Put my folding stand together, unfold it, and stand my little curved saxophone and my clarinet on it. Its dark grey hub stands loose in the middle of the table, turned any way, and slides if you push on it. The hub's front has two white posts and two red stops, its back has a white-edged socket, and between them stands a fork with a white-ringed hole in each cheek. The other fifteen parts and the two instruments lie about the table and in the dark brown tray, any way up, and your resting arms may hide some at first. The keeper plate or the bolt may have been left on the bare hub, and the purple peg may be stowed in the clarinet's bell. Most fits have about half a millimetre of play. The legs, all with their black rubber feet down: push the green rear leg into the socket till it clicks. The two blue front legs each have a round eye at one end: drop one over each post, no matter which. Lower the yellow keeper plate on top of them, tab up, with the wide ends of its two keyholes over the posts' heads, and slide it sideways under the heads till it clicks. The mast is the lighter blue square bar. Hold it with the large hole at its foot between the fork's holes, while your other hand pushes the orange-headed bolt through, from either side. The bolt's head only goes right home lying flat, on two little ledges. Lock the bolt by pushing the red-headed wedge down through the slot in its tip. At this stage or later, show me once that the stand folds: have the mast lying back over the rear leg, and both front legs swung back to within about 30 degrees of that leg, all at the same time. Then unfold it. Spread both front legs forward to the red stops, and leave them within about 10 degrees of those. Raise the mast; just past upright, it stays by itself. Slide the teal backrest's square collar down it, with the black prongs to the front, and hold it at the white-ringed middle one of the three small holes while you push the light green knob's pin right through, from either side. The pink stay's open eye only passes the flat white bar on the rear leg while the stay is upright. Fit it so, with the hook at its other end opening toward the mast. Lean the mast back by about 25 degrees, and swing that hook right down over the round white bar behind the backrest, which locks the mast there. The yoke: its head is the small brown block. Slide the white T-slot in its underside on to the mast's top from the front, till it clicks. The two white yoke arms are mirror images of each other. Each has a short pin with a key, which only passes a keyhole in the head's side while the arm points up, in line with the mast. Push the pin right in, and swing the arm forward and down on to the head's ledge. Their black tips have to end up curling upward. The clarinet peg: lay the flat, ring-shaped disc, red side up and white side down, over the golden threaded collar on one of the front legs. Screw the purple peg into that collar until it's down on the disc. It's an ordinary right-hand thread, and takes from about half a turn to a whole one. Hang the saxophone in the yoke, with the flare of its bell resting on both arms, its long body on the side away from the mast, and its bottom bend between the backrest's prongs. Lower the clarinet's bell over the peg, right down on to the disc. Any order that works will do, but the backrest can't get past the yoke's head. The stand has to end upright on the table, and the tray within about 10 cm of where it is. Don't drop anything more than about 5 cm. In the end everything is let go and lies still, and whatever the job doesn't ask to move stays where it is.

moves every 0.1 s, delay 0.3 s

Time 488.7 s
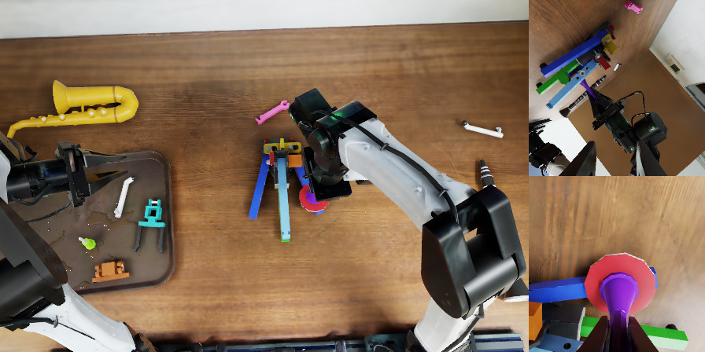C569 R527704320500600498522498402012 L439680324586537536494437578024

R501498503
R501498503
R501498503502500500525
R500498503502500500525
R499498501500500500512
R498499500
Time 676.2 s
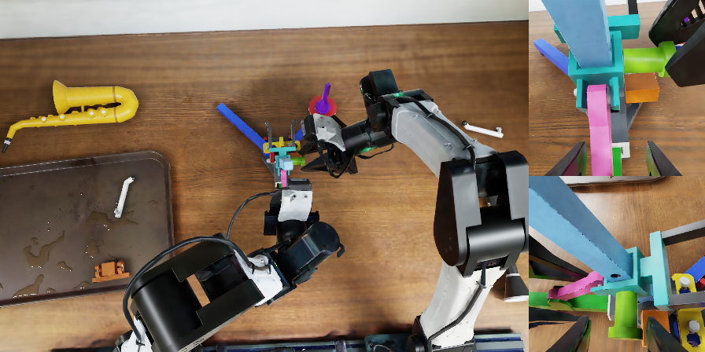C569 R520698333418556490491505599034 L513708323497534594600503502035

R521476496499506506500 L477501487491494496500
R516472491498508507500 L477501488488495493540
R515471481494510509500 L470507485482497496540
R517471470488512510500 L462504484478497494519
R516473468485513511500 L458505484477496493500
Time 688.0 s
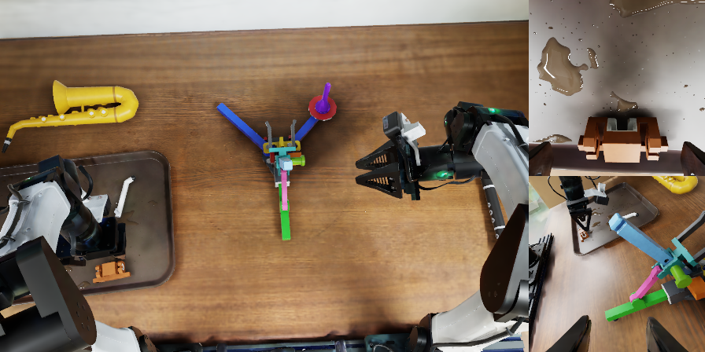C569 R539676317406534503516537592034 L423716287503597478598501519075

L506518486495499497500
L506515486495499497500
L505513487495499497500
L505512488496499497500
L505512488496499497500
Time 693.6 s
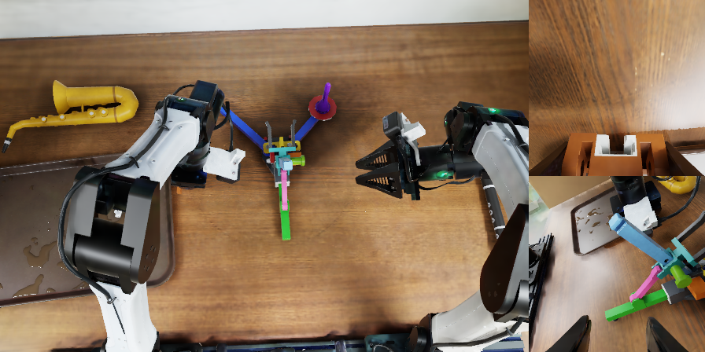C569 R539676317406534503516537592034 L461716331479598500496499400051

L516499511503519504490
L515500510503518504490
L515501508502518504490
L510504503500514504490
L505507502500509503490
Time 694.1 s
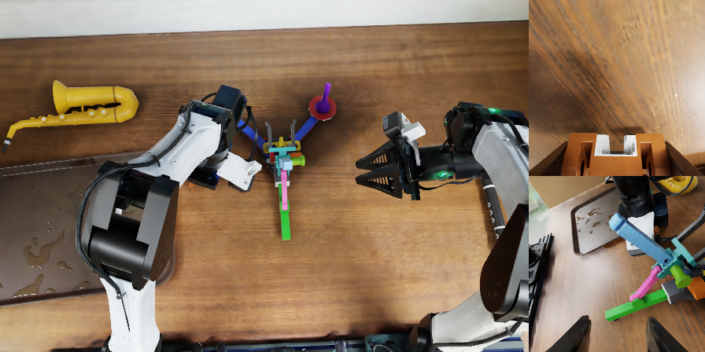C569 R539676317406534503516537592034 L468719334478597506470500405051

L503507501500506503490
L502508499499505503490
L502509498499504503490
L502509499500504503490
L502506498500504503490
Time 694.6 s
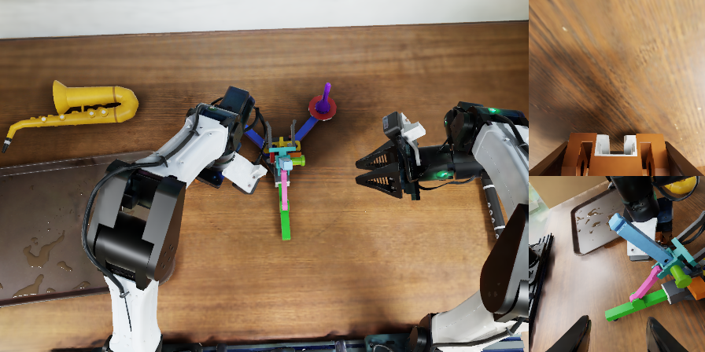C569 R539676317406534503516537592034 L471721336478597510461501408051

L502503498499504503490
L502502498499504503490
L502502498499503503490
L502502498499503503490
L502502498499503503490
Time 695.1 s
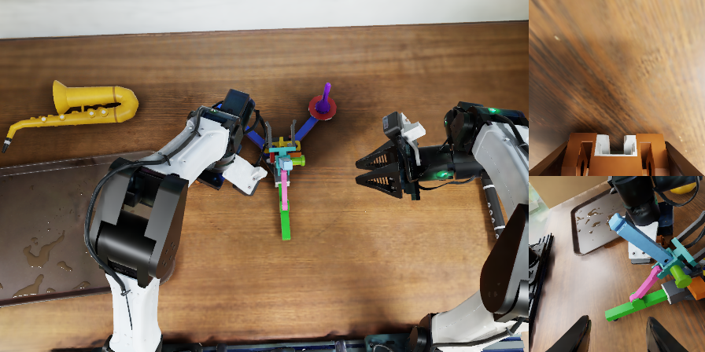C569 R539676317406534503516537592034 L471723336478597510460501408051

L502502499500503502490
L502501500
hold
hold
hold
hold
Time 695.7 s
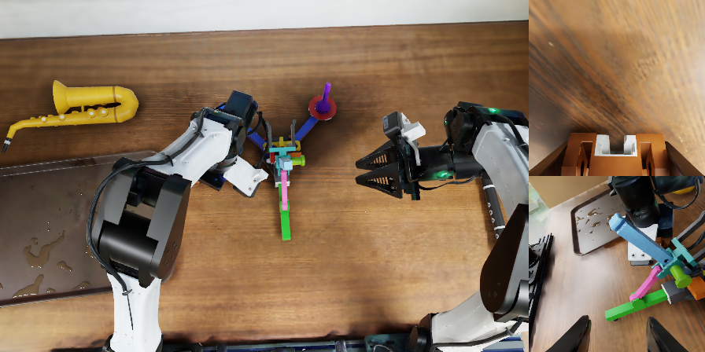C569 R539676317406534503516537592034 L471723336476596511458500409051

L500501499499500500516
L500501499499500500516
L500500500500500500511
hold
hold
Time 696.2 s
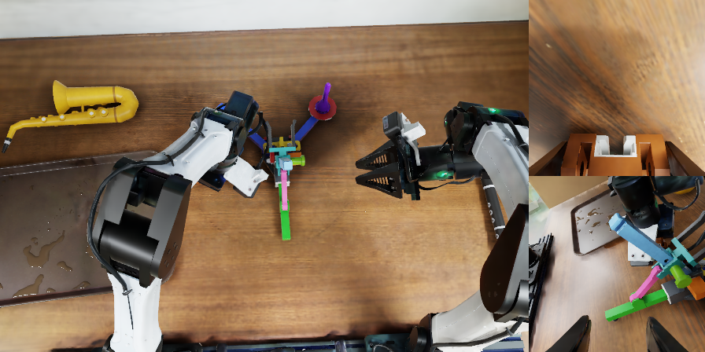C569 R539676317406534503516537592034 L471723336476596511457499410060

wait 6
L503487498
L506476497
L506464498
L507453505505499498500
L499446512508495497509
L492445513509492496509
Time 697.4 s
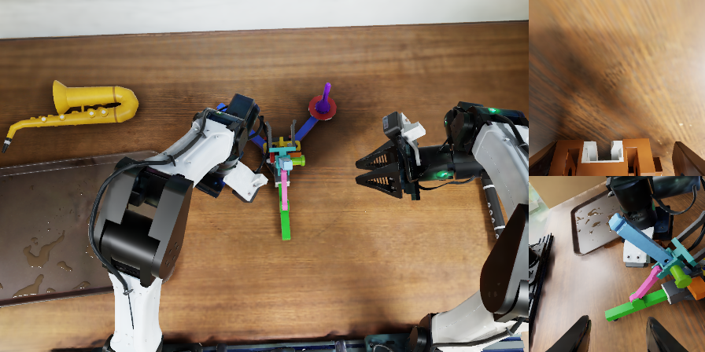C569 R539676317406534503516537592034 L470723332474596506456493410066

L491454511509485496505
L489461510509478496500
L490467510510473496500
L492469510510471496500
L492468510510470496500
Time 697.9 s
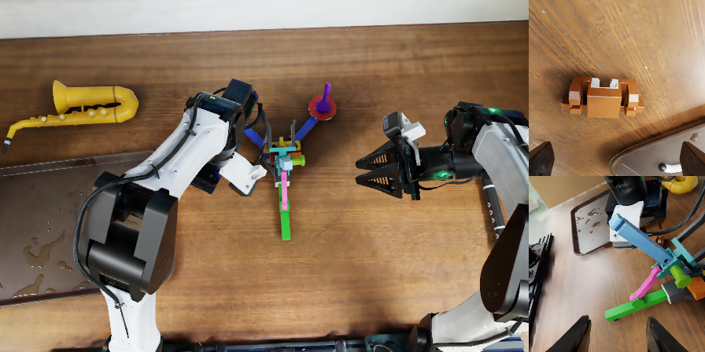C569 R539676317406534503516537592034 L469708331473596505461494408075

L492468510511470496500
L492471509511470496500
L492472508510470496500
L492472509510469496500
L493473510510469496500
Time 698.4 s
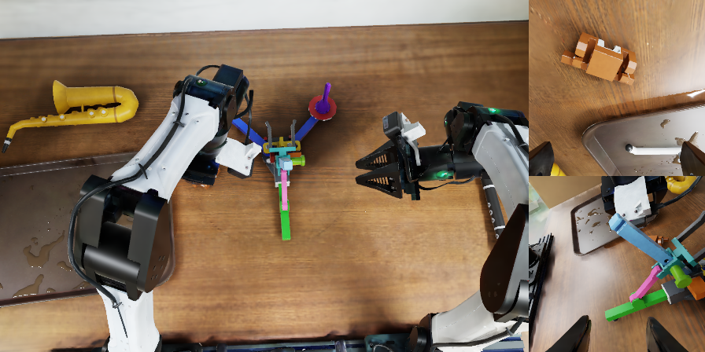C569 R539676317406534503516537592034 L466701331472596501491498400075

L493476509510469496500
L493478508509469497500
L493480507508469497500
L493482508508469497500
L494486508508470497500
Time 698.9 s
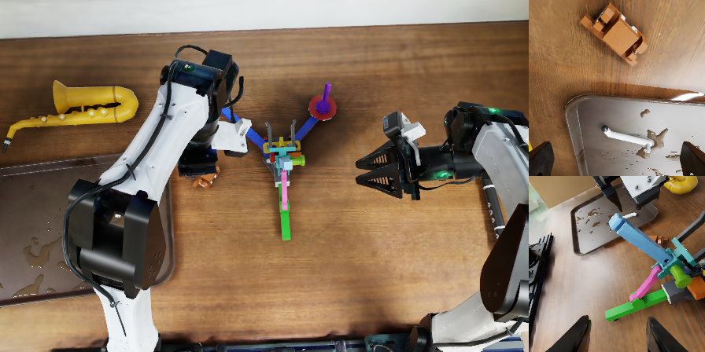C569 R539676317406534503516537592034 L463694331474597498524505403075

L494488507507470497500
L494489506506469498500
L494490507506469498500
L495491508506469498500
L495492507506469497500
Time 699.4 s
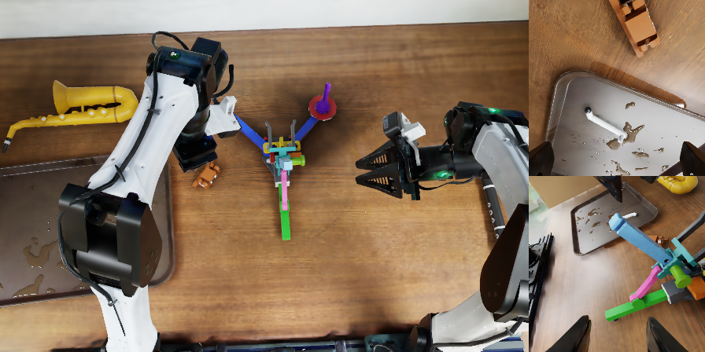C569 R539676317406534503516537592034 L461688331476597496554510416075

L495492507506469497500
L495493507506469497500
L496495507505477498500
L497496506504485499500
L498497505503491499500
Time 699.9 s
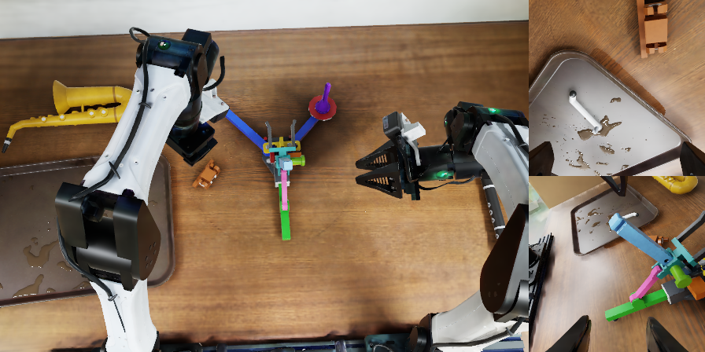C569 R539676317406534503516537592034 L460686331480598493579512439075

L497497505502493500500
L497497505502495500500
L497497506502496500500
L497497505502497500500
L497498503
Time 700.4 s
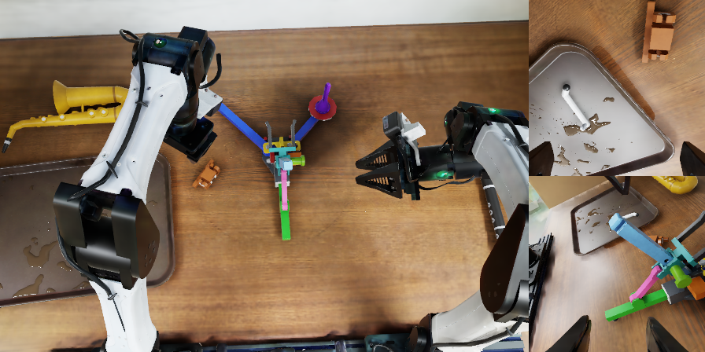C569 R539676317406534503516537592034 L460685332482598493586512451075

L499499501
hold
hold
L499499501501492499500
L499498501502485499500
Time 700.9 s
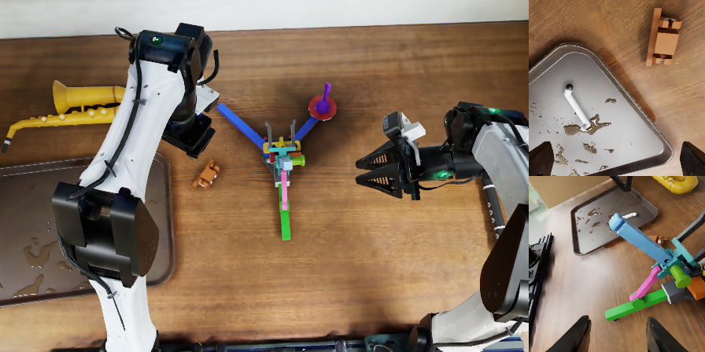C569 R539676317406534503516537592034 L459685333482598494588513454075

L499499501502479498500
L500499500503476498500
L501501501503474498500
L502501501503473498500
L503502501503473498500
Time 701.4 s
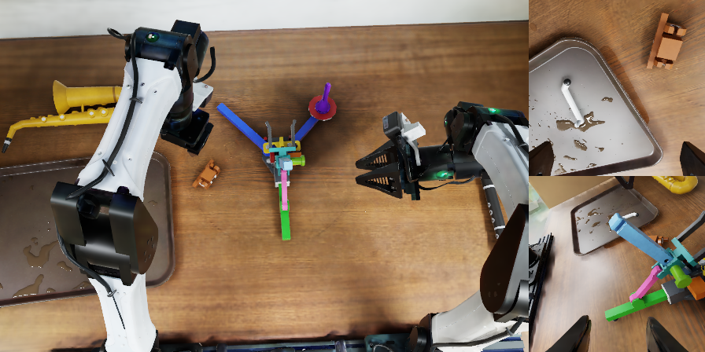C569 R539676317406534503516537592034 L459684333484598493593513467075

L503503500503473498500
L503504500503473498500
L503506500503473498500
L504508500503473498500
L504510499503473498500
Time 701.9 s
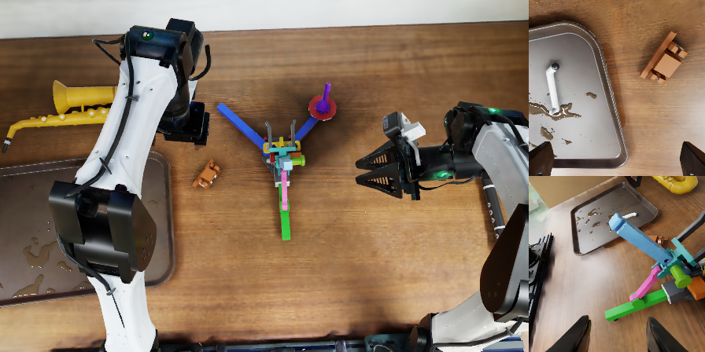C569 R539676317406534503516537592034 L459684334488599492599512499075

L504512496502473498500
L504511495502473498500
L506510495502473498500
L507509495503473498500
L508509495503473498500
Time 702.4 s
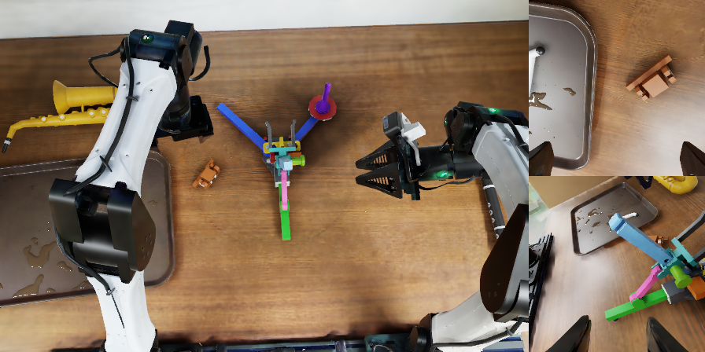C569 R539676317406534503516537592034 L461688335492599494594509531075

L509508494503473498500
L510508495504474497500
L511508494504474497500
L512509493504474498500
L513509493504474498500
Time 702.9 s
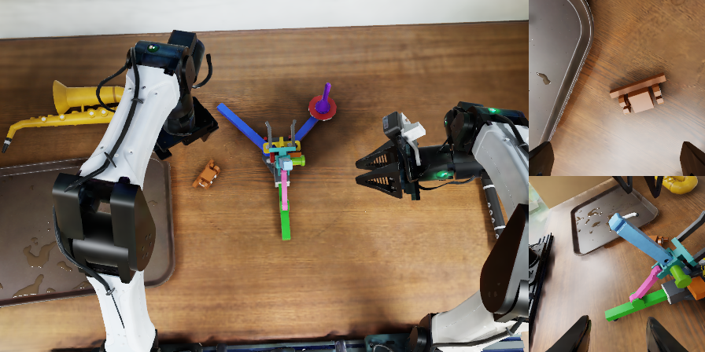C569 R539676317406534503516537592034 L463694336496600494579507561075

L514513493504475498500
L516515493503476498500
L513509492502483499500
L512508492501490499500
L512509493501496500500
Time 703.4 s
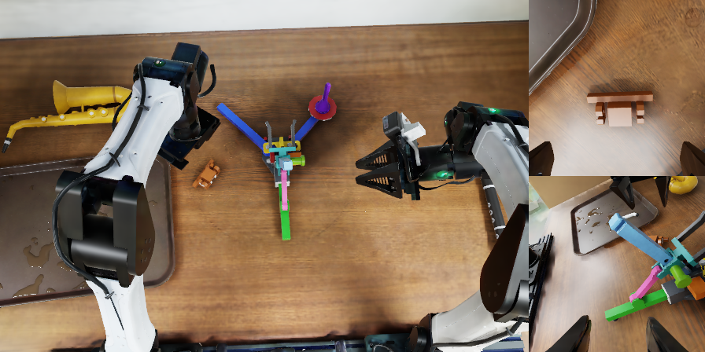C569 R539676317406534503516537592034 L465702337499600499554502584075

L512511492
L511511492
L509511492
L508511492
L508513491
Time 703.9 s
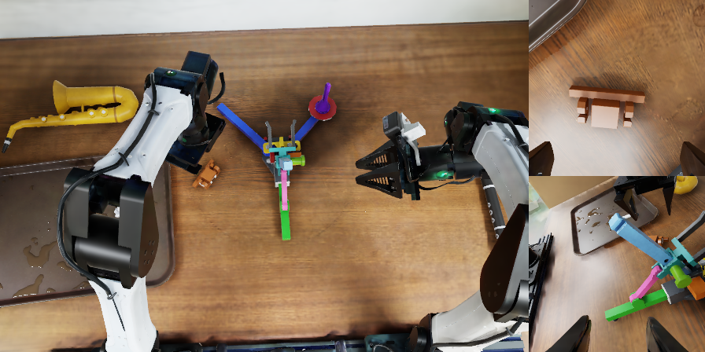C569 R539676317406534503516537592034 L469706338500600501543499590075

L508515491
L508515490498502501500
L506514490497502501500
L505512490497502501500
L504510491497502501500
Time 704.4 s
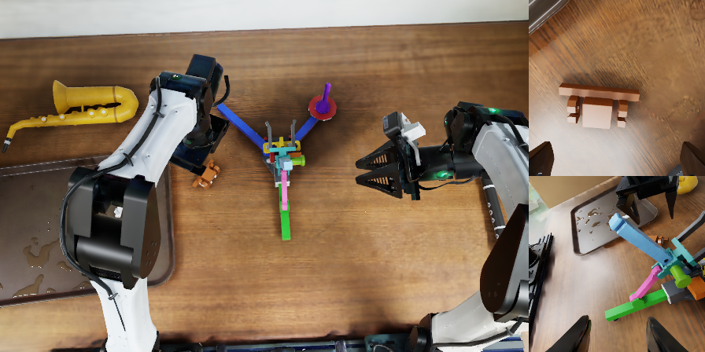C569 R539676317406534503516537592034 L470707338501600503542497591075

L504509491498502501500
L504509491498502501500
L504509491498502501500
L504506492
L502503496
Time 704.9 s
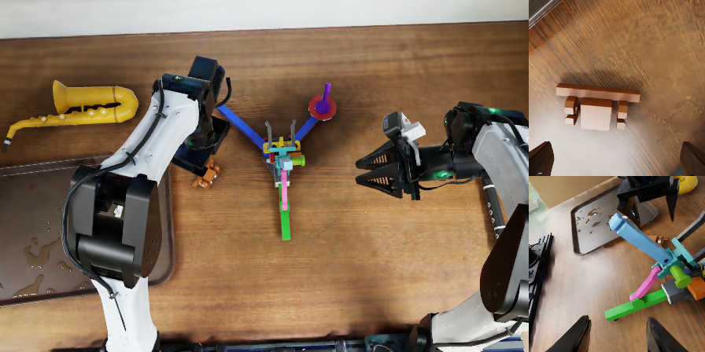C569 R539676317406534503516537592034 L471709338501600502542498591075

hold
hold
hold
hold
hold
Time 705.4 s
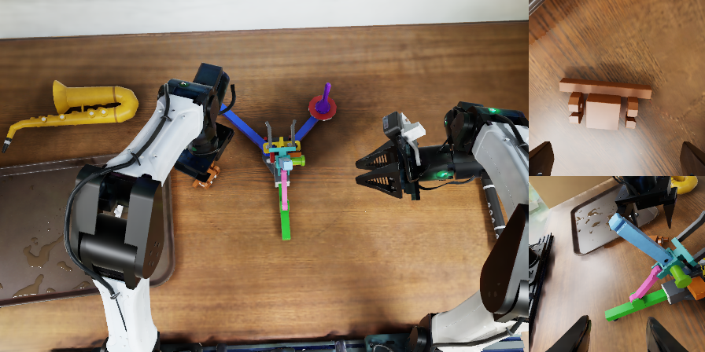C569 R539676317406534503516537592034 L472711336500600500544500590075

L498508497501504500500
L497516495501506500500
L496513493500507500500
L496509495501507500500
L497508497502507500500
L497507497501507500500
L497504499501506500500
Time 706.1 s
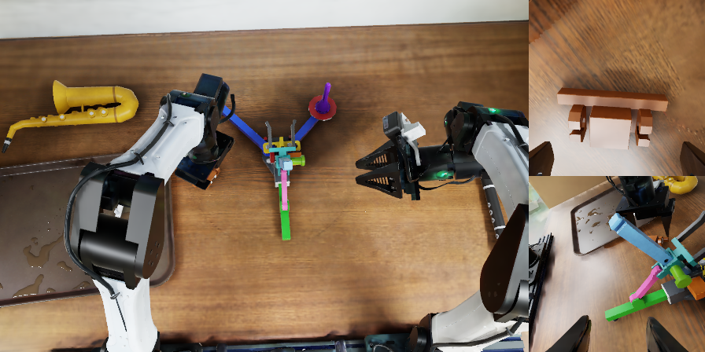C569 R539676317406534503516537592034 L472717334500600500546500589075

L498503502502505500500
L498504501501503500500
L498505500
L498506500
L498507500
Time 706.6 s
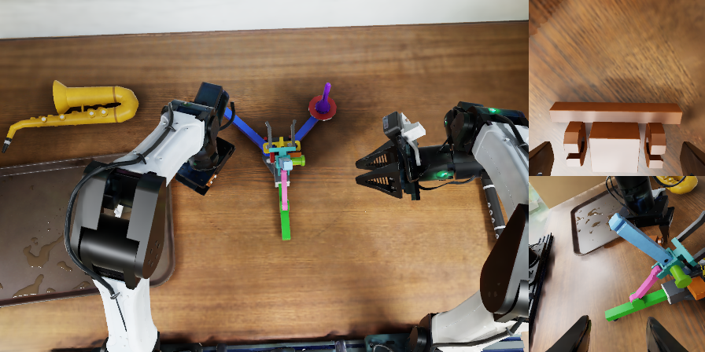C569 R539676317406534503516537592034 L472721333501600501551499586075

L498506500
L498505499
L498505499
L498504499
L498504499
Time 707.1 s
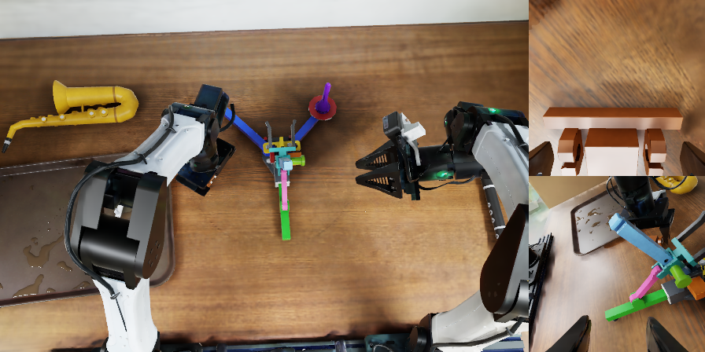C569 R539676317406534503516537592034 L472722333501600502551498586075

L498504499
L498503500
L498502500
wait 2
L499500501500500501464
L499500501500500501464
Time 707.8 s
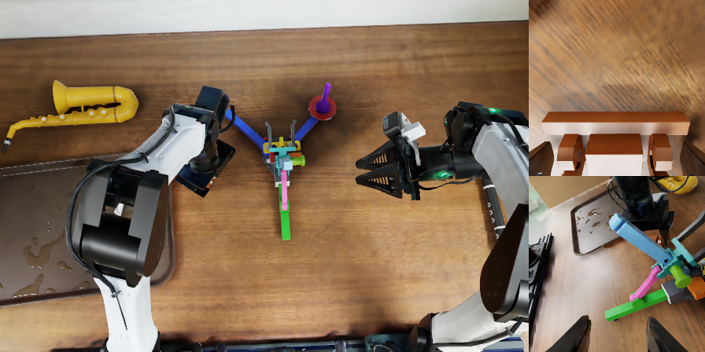C569 R539676317406534503516537592034 L472723333501600501552499585075

L499499501500500500483
L499499501500500500488
L499499501500500500488
L499499501501500500488
L499499502
